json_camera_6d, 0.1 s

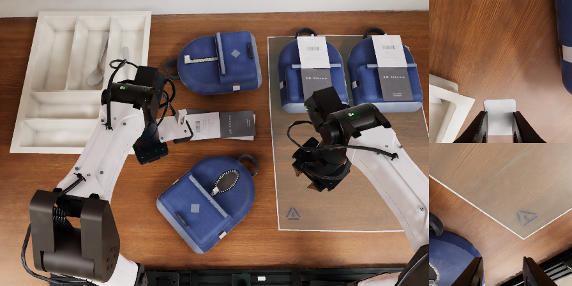R 203 78 782, -13 45 88, 68 69 -25, 31. L -150 20 824, -6 37 93, 42 85 -31, 19. Camera 896, -2 -32 -95
{"right": {"position": [0.203, 0.078, 0.782], "rotation": [0.721, -0.567, 0.398, 0.681, 0.688, -0.252], "gripper": 0.031}, "left": {"position": [-0.150, 0.020, 0.824], "rotation": [0.906, -0.369, 0.206, 0.418, 0.854, -0.309], "gripper": 0.019}}

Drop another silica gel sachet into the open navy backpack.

{"right": {"position": [0.203, 0.078, 0.782], "rotation": [0.721, -0.567, 0.398, 0.681, 0.688, -0.252], "gripper": 0.032}, "left": {"position": [-0.124, 0.020, 0.809], "rotation": [0.862, -0.464, 0.203, 0.505, 0.821, -0.266], "gripper": 0.006}}
